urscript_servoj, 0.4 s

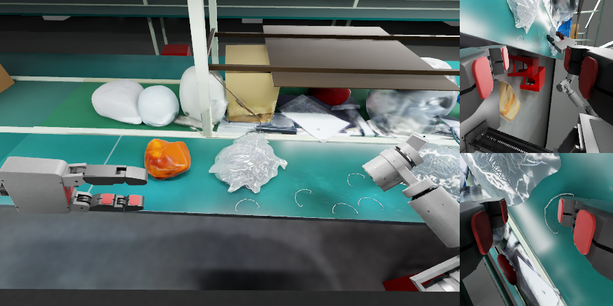R joints 133 -78 57 70 -13 -86 -17, 725 -657 57, 51 -52 -69, -42 55 -72, 103. L joints -94 -48 82 -96 -111 86 -16, 494 261 208, 19 -93 -33, 1 -33 94, 106. Torso joints 541. Base. Head 0 46. Camera 137 1 741, 69 0 -72, 1 -100 0
servoj([2.3178, -1.3630, 0.9932, 1.2210, -0.2327, -1.4945, -0.2924]) # right
rq_move(7) # right
servoj([-1.6457, -0.8403, 1.4302, -1.6708, -1.9341, 1.4999, -0.2764]) # left
rq_move(0) # left
set_torso([0.541])
set_base([0.000, 0.000, 0.0000])
set_head([-0.0004, 0.7989])

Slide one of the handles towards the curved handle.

servoj([2.3088, -1.3665, 0.9939, 1.2459, -0.2413, -1.5330, -0.2849]) # right
rq_move(0) # right
set_base([0.000, 0.000, -0.0007])
